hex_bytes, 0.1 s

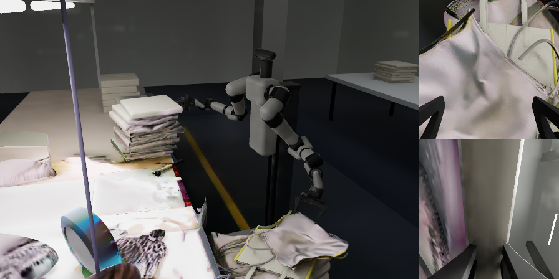R -230 610 2352, -94 0 -35, 0 -100 0, 22. L 409 852 1367, -43 80 -42, -86 -21 47, 89. Camera 942, 0 34 94, 100 0 0

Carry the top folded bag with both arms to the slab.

8367FF7DC800800800CEC800800800800800800000
